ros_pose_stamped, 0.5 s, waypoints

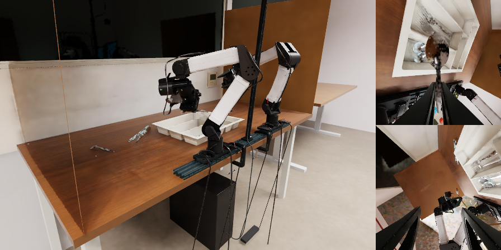R 281 -138 264, 32 93 -21, -52 -1 -85, 61. L 160 212 177, 29 -63 -72, 34 -64 69, 10. Camera -530 913 428, 69 -66 -31, -69 -72 0
right_pose: {position: {x: 0.2806, y: -0.1379, z: 0.2636}, orientation: {x: -0.710, y: 0.316, z: 0.057, w: 0.627}}
right_gripper: {position: 0.0612}
left_pose: {position: {x: 0.1596, y: 0.2123, z: 0.1768}, orientation: {x: 0.901, y: 0.217, z: 0.072, w: 0.367}}
left_gripper: {position: 0.0102}

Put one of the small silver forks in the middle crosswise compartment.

right_pose: {position: {x: 0.2592, y: -0.1191, z: 0.2610}, orientation: {x: -0.714, y: 0.220, z: 0.032, w: 0.664}}
right_gripper: {position: 0.0619}
left_pose: {position: {x: 0.1979, y: 0.1435, z: 0.2093}, orientation: {x: 0.833, y: 0.181, z: 0.117, w: 0.510}}
left_gripper: {position: 0.0000}
